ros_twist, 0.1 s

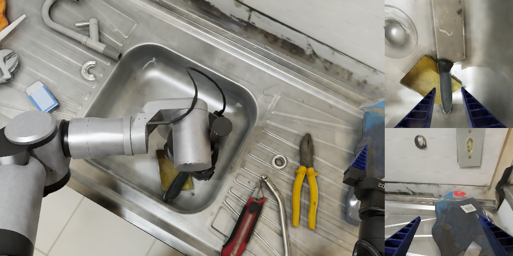R 533 -217 225, 95 15 -28, 15 -99 -4, 103. L 344 144 60, 1 0 -100, -10 -100 0, 46. Camera 185 45 1029, 25 14 -96, 49 -87 0

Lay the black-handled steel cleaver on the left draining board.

right_twist: {linear: {x: 0.000, y: 0.000, z: 0.000}, angular: {x: 0.00, y: 0.00, z: 0.00}}
right_gripper: {position: 0.103}
left_twist: {linear: {x: 0.008, y: 0.006, z: 0.014}, angular: {x: 0.01, y: -0.02, z: 0.00}}
left_gripper: {position: 0.046}
